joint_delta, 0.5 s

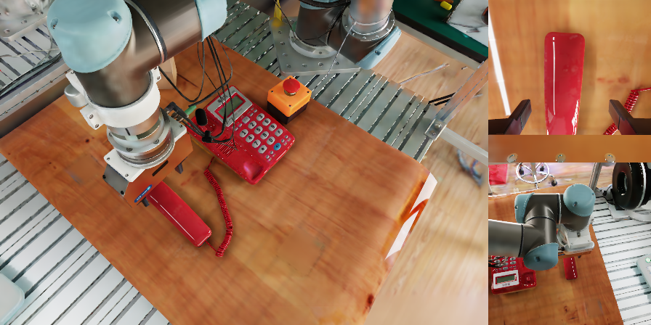R joints -9 -73 90 -107 -90 83, 604 20 77, 0 0 -100, -100 2 0, 82. Camera 731 300 653, -40 -28 -87, -62 78 3

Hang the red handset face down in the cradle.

R527519490490501554501
